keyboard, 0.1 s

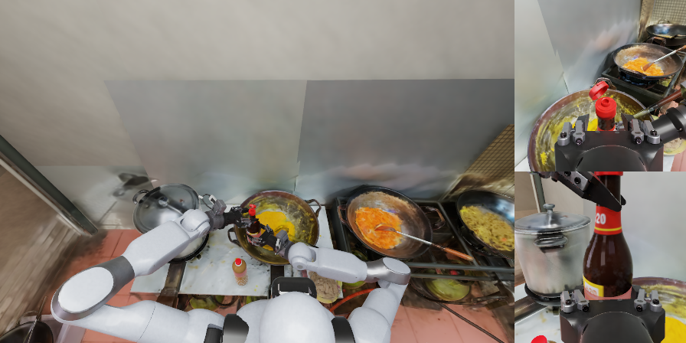R -50 1005 557, -68 37 64, 68 0 73, 70. L -36 871 554, 69 57 46, 55 0 -83, 55. Camera 1382, -2 73 69, 100 2 0

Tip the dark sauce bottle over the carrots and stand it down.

R> x41
